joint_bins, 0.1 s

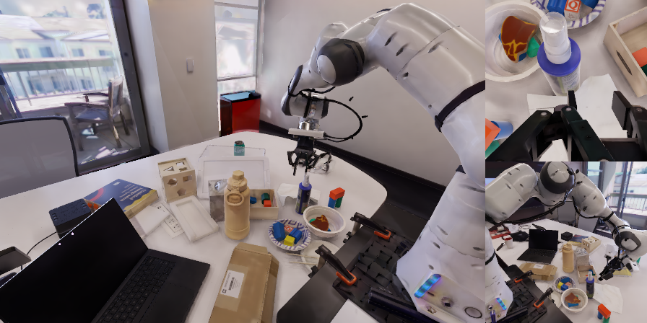R joints -5 57 -32 -88 43 101 13, 504 -223 150, -27 50 -82, 92 38 -7, 41. Camera 44 530 667, 65 -60 -48, -67 -74 1

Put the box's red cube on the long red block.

135 128 129 128 122 134 129 120
